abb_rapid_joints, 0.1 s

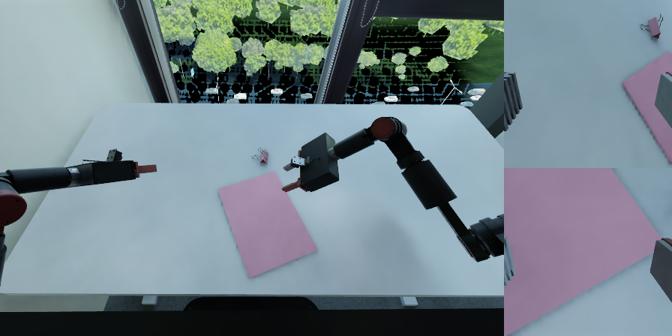R joints 149 -74 -128 -59 75 83 -56, 531 -112 90, 9 63 -77, 99 -14 0, 70. L joints -94 -75 104 -138 -29 87 -29, 497 290 176, 60 -47 -65, -22 -87 44, 70. Torso joints 521. Base. Head 0 52. Camera 109 3 684, 61 -1 -79, -1 -100 1
T_ROB_R: MoveAbsJ [149.2,-74.5,-128.3,-59.4,75.0,83.1,-56.4], vmax, fine, tool0;
T_ROB_R: g_MoveTo 70.0;
T_ROB_L: MoveAbsJ [-93.8,-75.2,104.0,-137.9,-28.7,86.6,-28.9], vmax, fine, tool0;
T_ROB_L: g_MoveTo 70.0;
Set_torso [520.8];
Set_base [0.0,0.0,0.0];
Set_head [0.0,51.9];

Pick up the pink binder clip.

Set_base [9.8,2.4,0.0];
Set_head [0.0,51.8];
